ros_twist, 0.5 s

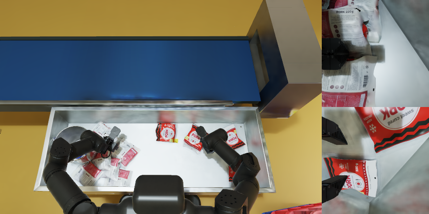R 439 -396 54, 23 -47 -85, 42 -74 52, 74. L 424 303 38, 20 3 -98, -52 -85 -13, 0. Camera 24 -20 1510, 43 1 -90, 0 -100 -1

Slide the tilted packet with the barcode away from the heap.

right_twist: {linear: {x: -0.060, y: 0.196, z: 0.071}, angular: {x: 0.84, y: 0.38, z: -0.26}}
right_gripper: {position: 0.075}
left_twist: {linear: {x: -0.058, y: -0.085, z: -0.005}, angular: {x: -0.27, y: 0.09, z: 0.43}}
left_gripper: {position: 0.000}
